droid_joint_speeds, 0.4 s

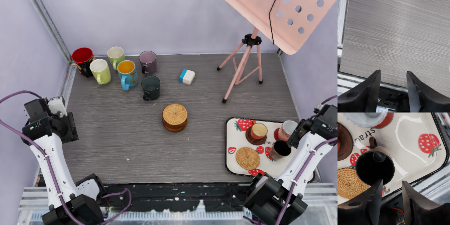R joints -44 56 53 -61 -1 -5, 143 -439 146, 33 -29 -90, -62 -78 3, 29. L joints 29 55 58 -64 7 12, 179 391 176, 48 13 -87, 27 -96 0, 38. Camera -172 10 951, 50 2 -86, -1 -100 -2

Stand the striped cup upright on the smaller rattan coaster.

[0.00, 0.00, -0.01, 0.00, -0.01, 0.00, 0.68, 0.00, 0.00, 0.00, 0.00, 0.00, 0.00, 0.56]
